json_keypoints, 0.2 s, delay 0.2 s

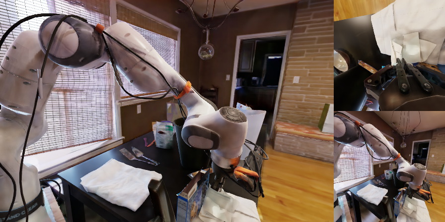R 541 -374 127, 32 19 -93, -94 -9 -34, 8. Camera 9 -609 543, 70 68 -22, 70 -71 1
{"arm": {"points": [502.1, -396.3, 238.2, 553.9, -372.3, 131.7, 527.2, -375.0, 121.9]}}

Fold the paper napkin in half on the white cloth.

{"arm": {"points": [477.2, -405.2, 236.7, 532.0, -381.3, 132.1, 513.5, -382.9, 124.0]}}
